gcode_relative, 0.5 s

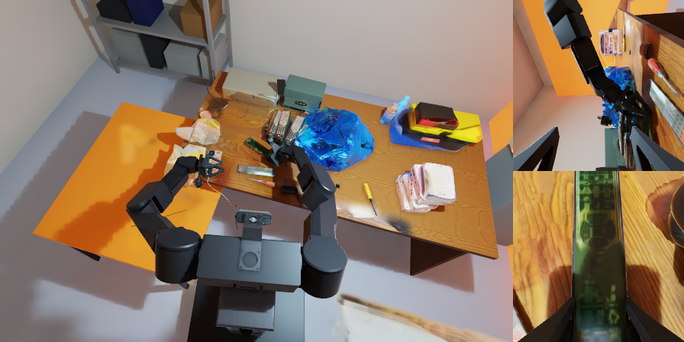R 637 -57 13, 36 48 -80, 81 -59 1, 42. L 480 169 143, 0 -100 6, 7 -6 -100, 66. Camera -194 -16 1285, 50 2 -86, 8 -100 2

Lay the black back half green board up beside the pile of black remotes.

T1 G91 G1 X-13.4 Y-17.1 Z45.8 A-0.2 B-0.4 C0.2 S64.4
T2 G91 G1 X0.0 Y0.0 Z0.0 A0.0 B0.0 C0.0 S65.6
